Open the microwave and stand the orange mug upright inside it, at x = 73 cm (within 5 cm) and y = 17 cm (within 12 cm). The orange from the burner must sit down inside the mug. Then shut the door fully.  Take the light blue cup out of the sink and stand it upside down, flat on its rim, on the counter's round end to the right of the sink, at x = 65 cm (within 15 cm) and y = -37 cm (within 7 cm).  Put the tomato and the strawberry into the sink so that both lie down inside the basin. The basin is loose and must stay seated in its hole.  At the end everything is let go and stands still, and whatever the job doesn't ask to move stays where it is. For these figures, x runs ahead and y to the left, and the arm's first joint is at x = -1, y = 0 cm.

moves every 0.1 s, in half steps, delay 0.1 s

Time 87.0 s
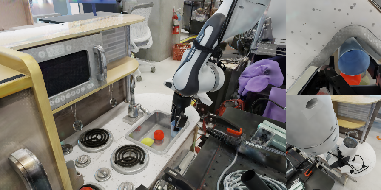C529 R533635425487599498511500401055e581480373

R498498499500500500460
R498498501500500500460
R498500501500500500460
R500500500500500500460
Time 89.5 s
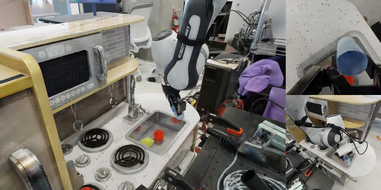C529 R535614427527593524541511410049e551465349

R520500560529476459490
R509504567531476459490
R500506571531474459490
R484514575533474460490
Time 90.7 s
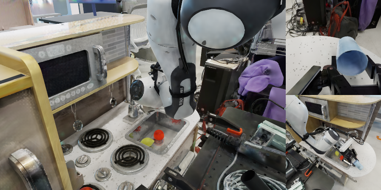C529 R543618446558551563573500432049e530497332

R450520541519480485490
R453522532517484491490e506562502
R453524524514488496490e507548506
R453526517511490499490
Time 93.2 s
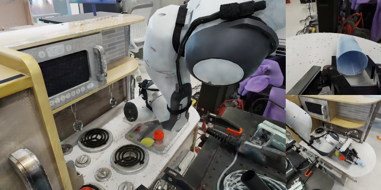C529 R536625452556539573580500439055e532511334

R502502499500500500516
R499492502500500500508
R496488501
R495488503
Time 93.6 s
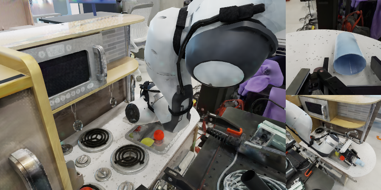C529 R537627452556539573580500440072e533511334

R498488501
R499490502
R500490500
R502492499
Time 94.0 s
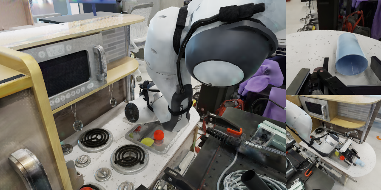C529 R536626452555539573580500440072e533511334

R503496497
R505492497
R506490495496500501500
R505484497488500507500
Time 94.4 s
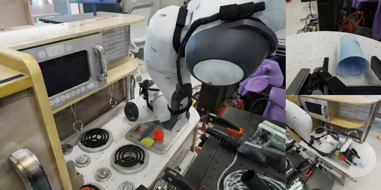C529 R536625453555539573580501440072e533509334

R507480498480500513500
R508478500469500520500
R512480502459502525500
R515482498453502530500e550386578
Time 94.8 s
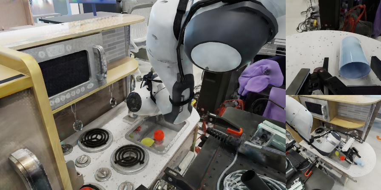C529 R536623454551551570581501441072e535502338

R512486493450502533500
R509486490450502535500
R505486489450500533500
R504488487450500533500
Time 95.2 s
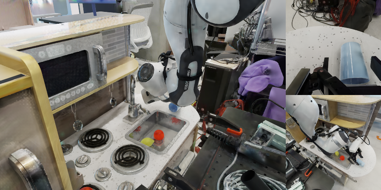C529 R537621456541573555580501440072e544489350

R503490484450502533500
R505492485450502533500
R504494487450500535500
R508498488450500533500
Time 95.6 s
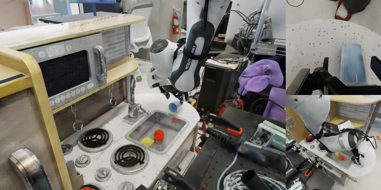C529 R537619457526589537580501440072e560480362

R512500489451500531500
R511504491451500531500
R508508494451500531500
R506510495451500531500
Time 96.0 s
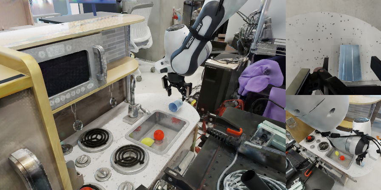C529 R539616457513598518580501440072e576477370

R504516499452500534500
R500524500452500536500
R499530502452500536500
R497534503452502536500
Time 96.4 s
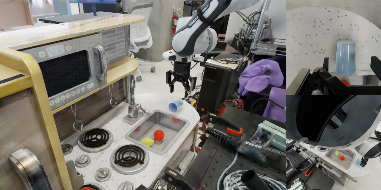C529 R541613458496600493580499440072e590481375

R494534505454502536500
R491536503462502530500
R489536503469502526500
R486536498480502519500
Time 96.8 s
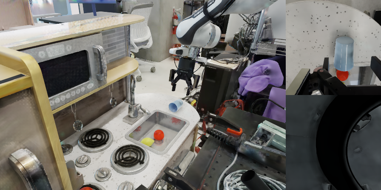C529 R542612459483596476580499440072e595491378

R485534494486502512500
R486532490489502509500
R489528486489500507500
R492526485492500506500
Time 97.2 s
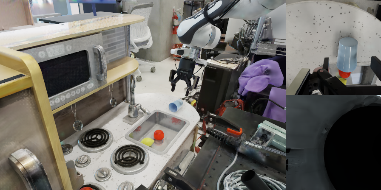C529 R541614460480594472580500440072e595498378

R495522490494500505500
R497514495
R500506500
hold
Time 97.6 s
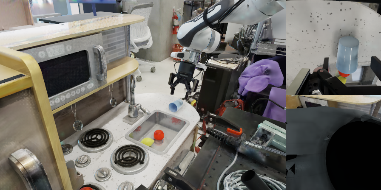C529 R540617458477593470580500439072e595501378

R501496502
R502496501
hold
R503500497
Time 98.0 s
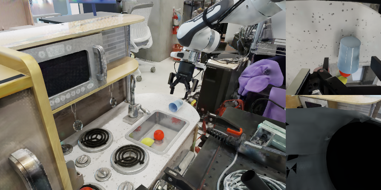C529 R540617459477593470580500440072e594502378

R505500497
R505500497
R505500497
R503500497
R501498496
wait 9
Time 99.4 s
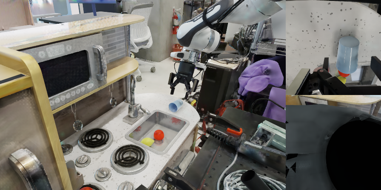C529 R540617458478593470580499440072e594501378

hold
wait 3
R498510499
R497520497
R495538490
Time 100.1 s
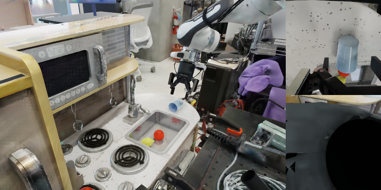C529 R540617458478593470580499440072e594501378

R489554486
R489562488
R489564495
R491552502
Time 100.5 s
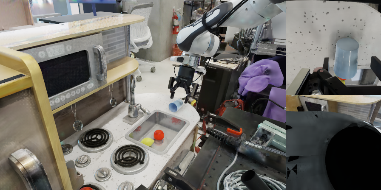C529 R540622456478593469580499440072e595503378

R491540508
R492526514
R492518519
R492514519504500501460
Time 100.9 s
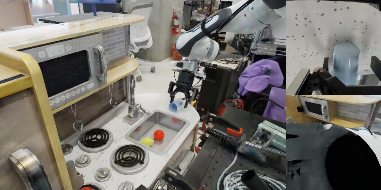C529 R540626454478592469580499439072e594505378

R493514517504500501460
R494516515502500501460
R492516514502500501460
R494512515502500501460
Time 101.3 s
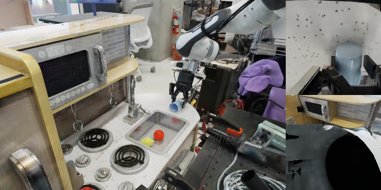C529 R539627454478592469579499439044e594506378

R499504516502500501460e489516497
R501504517502500501460
R502504515504500501460
R502504515
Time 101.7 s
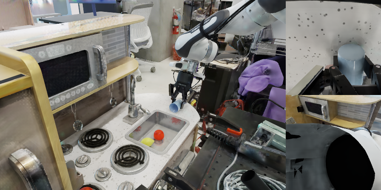C529 R539627454478592469579499439043e593507378

R502504515
R502504515
R502504515
R502496513
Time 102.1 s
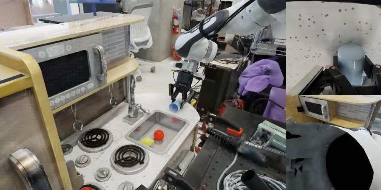C529 R539627455477592469580499439043e593507377

R503488511
R503470509505500497490
R504454507507500496490
R505446506514498488490
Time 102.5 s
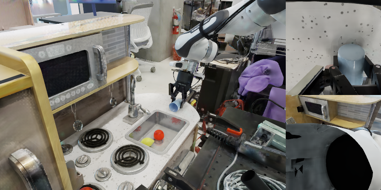C529 R539627456477593471579500439043e592507377

R507440496520498481490
R512446489529498471490
R515450479534500464490
R519456472536500463490
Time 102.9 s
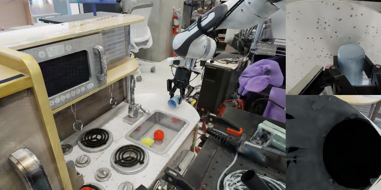C529 R537623461485598485580503440043e590497377

R522456469539500461490
R524456470540502464490
R524456470540502464490
R522454469539504466490
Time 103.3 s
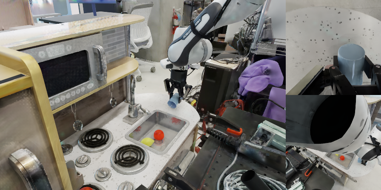C529 R538622461501600504581502442043e583487375

R519454470539504466490
R515456471541504468490
R514458473540504470490
R512462472542504471490
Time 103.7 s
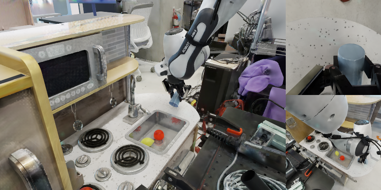C529 R539619461520594529582500442043e567481367

R512466472542504473490
R512470474542502473490
R511480476540502472490
R513492479540502472490
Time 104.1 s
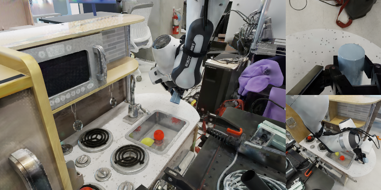C529 R539614460534580549582500443043e550482355

R515502479542502473490
R520510483542504473490
R524514484544504471490
R525514487545504469490
